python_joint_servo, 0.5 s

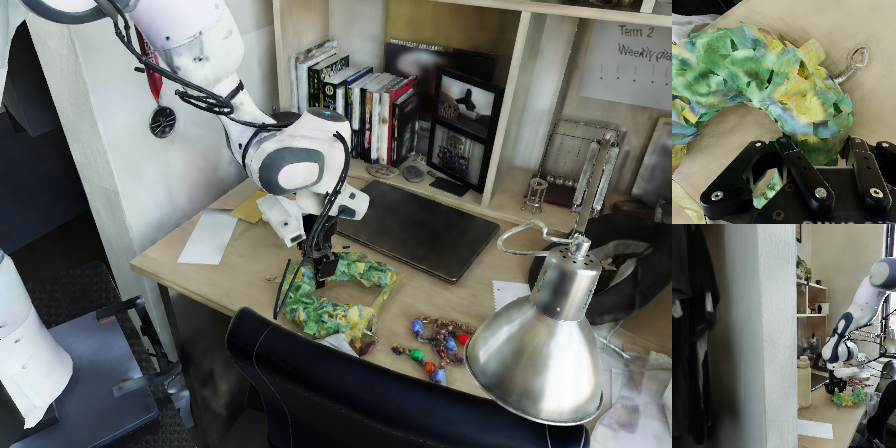R joints -5 27 0 -127 -1 148 1, 517 -38 16, -11 1 -99, 11 99 0, 48. Camera 124 -683 683, 46 67 -58, 82 -57 0
arm.servo_j([-0.083, 0.470, 0.007, -2.217, -0.010, 2.590, 0.024])
arm.gripper.move(0.048)

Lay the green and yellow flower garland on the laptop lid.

arm.servo_j([-0.077, 0.429, 0.003, -2.158, 0.005, 2.492, 0.042])
arm.gripper.move(0.008)
